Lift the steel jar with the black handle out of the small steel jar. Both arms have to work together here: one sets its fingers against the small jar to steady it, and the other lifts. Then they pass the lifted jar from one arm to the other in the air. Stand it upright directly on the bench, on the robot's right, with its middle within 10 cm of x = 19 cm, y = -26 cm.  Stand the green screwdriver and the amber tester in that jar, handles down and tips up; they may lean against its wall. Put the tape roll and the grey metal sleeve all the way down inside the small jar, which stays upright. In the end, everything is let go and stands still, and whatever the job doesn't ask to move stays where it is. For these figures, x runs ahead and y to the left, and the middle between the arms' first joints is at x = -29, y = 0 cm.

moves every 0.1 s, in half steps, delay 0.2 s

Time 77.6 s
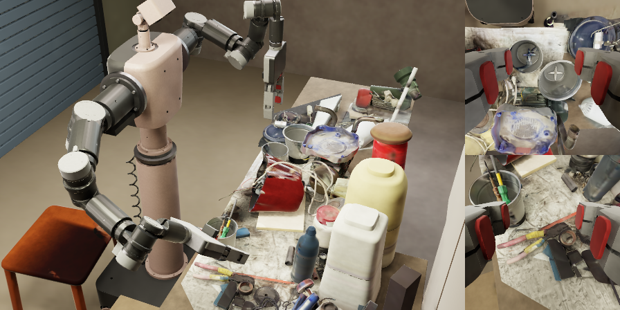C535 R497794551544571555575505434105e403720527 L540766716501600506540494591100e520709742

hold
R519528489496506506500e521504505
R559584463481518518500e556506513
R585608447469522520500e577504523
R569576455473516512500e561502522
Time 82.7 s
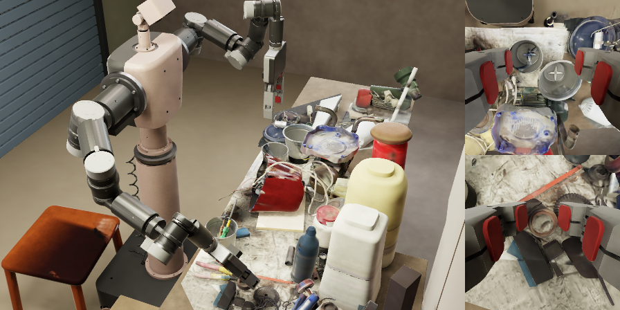C535 R511815541541585533564499423045e416722531 L540766716501600506540494591100e520709742

hold
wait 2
R509496514499496498500e507500502
R533480550497490497500e520498508
R564458594493482494500e538496516
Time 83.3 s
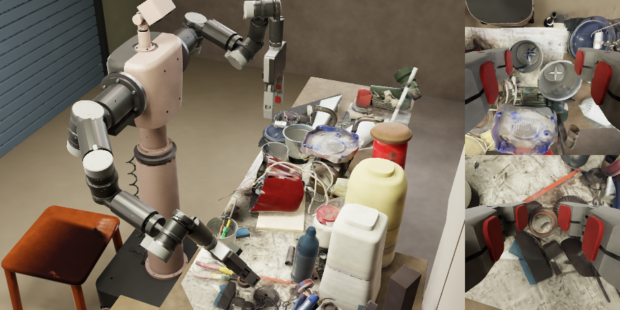C535 R512814542541585534565499424045e418721532 L540766716501600506540494591100e520709742

R589432627489474487500e551492524
R605406653483470478500e558486530
R614374669478472470500e561480537
R614346677477472461500e563476543
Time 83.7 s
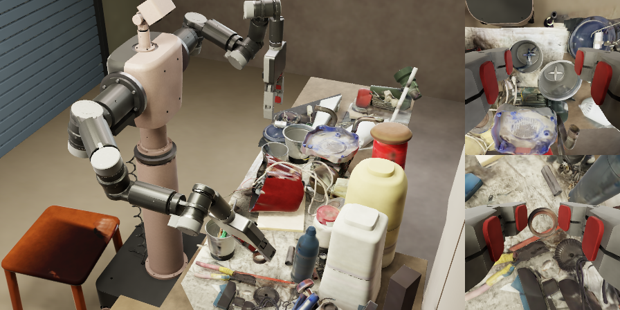C535 R529800567543584534576487436045e427719537 L540766716501600506540494591100e520709742

R608322678478476453500e563472549
R590306676483480447500e555470550
R567300663487482447500e548470548
R539316647493486453500e540472545
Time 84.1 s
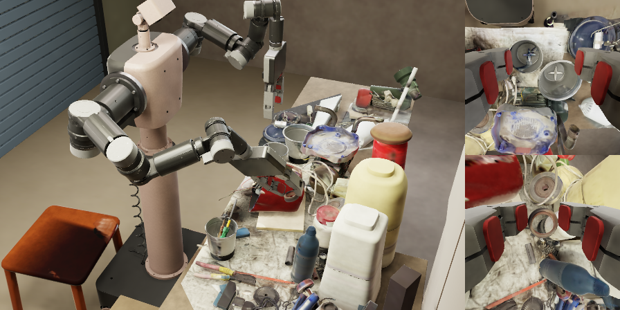C535 R552763605564571530575452454044e439714546 L540766716501600506540494591100e520709742

R519354615497490463500e528480535
R505410566500494477500e516488520
R501466525501496491500e505496507
R501494504
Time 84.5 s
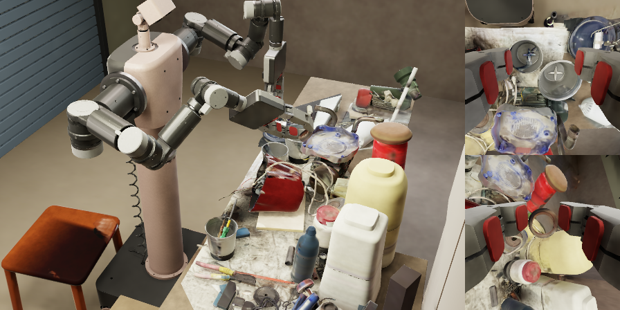C535 R558732629579552533561431461044e445709553 L540766716501600506540494591100e520709742

hold
hold
hold
R503512509503502501500e505504507
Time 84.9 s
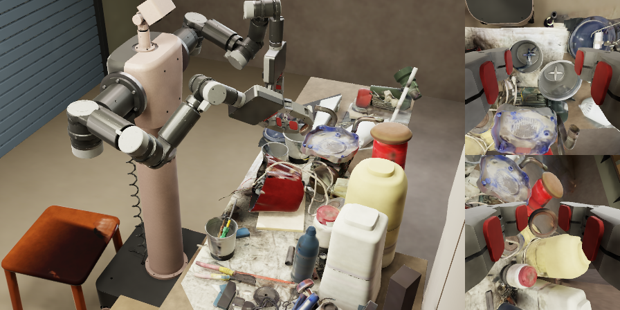C535 R558731629579551533561431460044e447711555 L540766716501600506540494591100e520709742

R513542529509506507500e517522524
R520580559518508515500e529546545
R521614590526512518500e532568565
R513638621530514523500e531584584
R496646644535514525500e521590599
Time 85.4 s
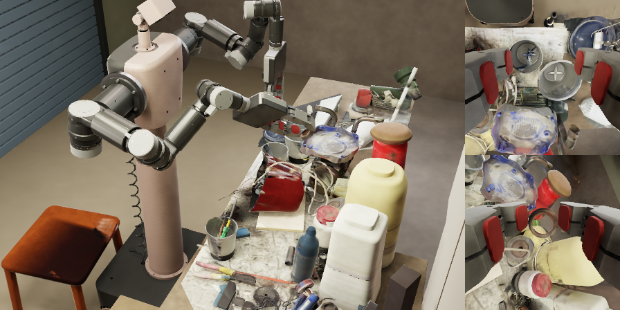C535 R563750643576554535564446445044e451721566 L540766716501600506540494591100e520709742

R475646665538516527500e508594608
R457630673538514527500e494588615
R444604672537514525500e481576611
R436580662535512521500e473560606
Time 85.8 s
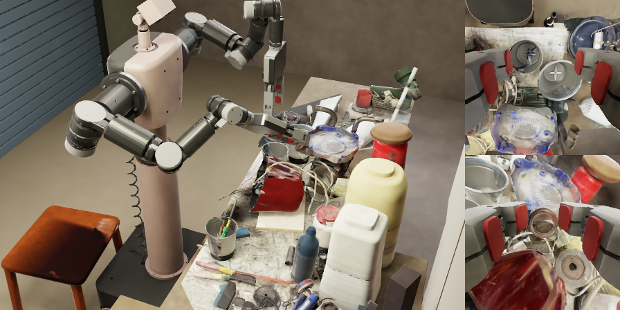C535 R559776673571558541564472428044e452736584 L540766716501600506540494591100e520709742

R440550639530510517500e470544588
R448532607523506515500e474526569
R470512562514502508500e485514540
R487502524505502502500e495504515
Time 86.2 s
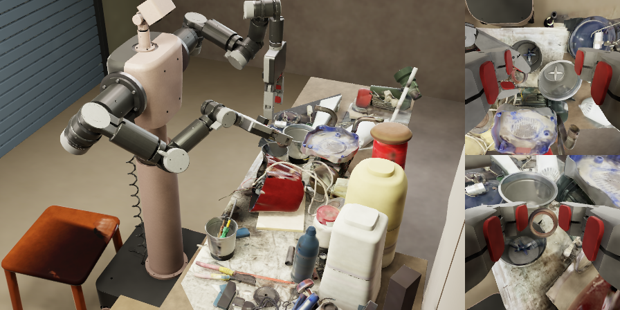C535 R547789703566557548560499420044e448747603 L540766716501600506540494591100e520709742

R499502503
hold
hold
hold
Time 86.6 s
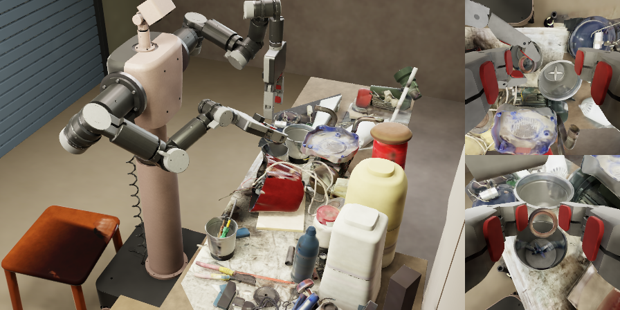C535 R546789704566557548559500419044e446748606 L540766716501600506540494591100e520709742

hold
R500512500
R498524501
R498518501
R500518500
R500526500
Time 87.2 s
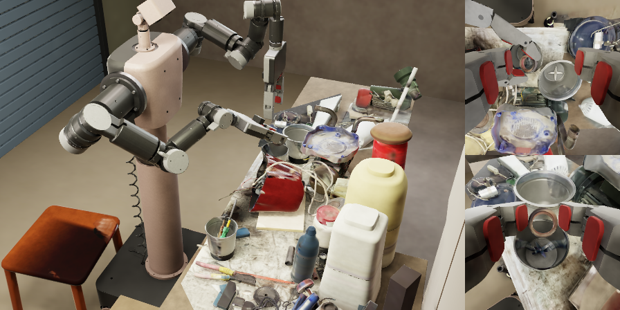C535 R546792705566557548559500419044e446749606 L540766716501600506540494591100e520709742

R500518500
R500516500
R500522500
R497522499e502500493
